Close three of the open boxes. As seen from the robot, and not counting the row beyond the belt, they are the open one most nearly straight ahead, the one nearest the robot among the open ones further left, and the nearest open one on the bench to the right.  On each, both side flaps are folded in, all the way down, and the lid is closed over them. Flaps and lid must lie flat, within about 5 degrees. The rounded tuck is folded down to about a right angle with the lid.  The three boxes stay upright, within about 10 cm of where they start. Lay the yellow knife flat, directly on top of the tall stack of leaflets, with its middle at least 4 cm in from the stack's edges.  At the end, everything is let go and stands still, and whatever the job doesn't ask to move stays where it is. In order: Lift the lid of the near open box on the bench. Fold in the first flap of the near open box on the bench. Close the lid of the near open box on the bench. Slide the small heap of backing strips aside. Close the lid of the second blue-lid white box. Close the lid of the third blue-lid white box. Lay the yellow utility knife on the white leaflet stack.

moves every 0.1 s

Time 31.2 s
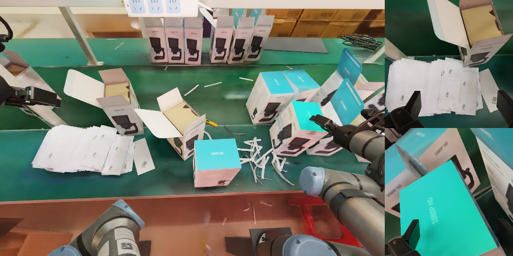C557 R627628345503561579584542465087 L405582325497588548600501504088

R509494491
R509482482
R504471476
R500469469
R499476466499498500500
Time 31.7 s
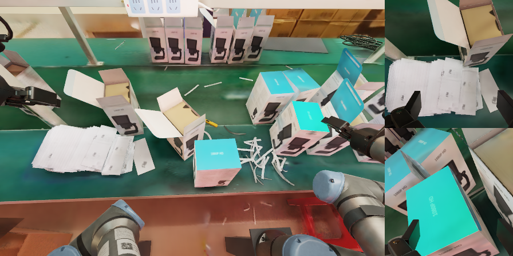C557 R629619335502562579584542465087 L405582325497588548600501504088

R497492468496492497488
R495503472493486494488
R492513476489479490473
R490515477487475488483
R488519479484471486469
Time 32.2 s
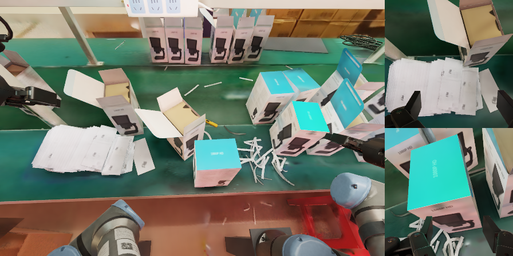C557 R626622323490573567595527485059 L405582325497588548600501504088

R487522481484469485483
R487525483484470486477
R487527483485471487491
R486530484487475489492
R486533485488477489500
